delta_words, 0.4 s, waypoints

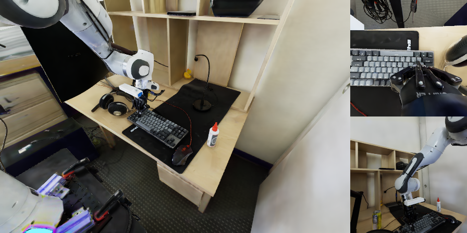R -212 512 615, -21 94 -26, -79 0 62, 0. Camera 555, 0 65 76, 100 1 0

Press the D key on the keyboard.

R right 13 up 26 near 8 tipaway 0 open 1
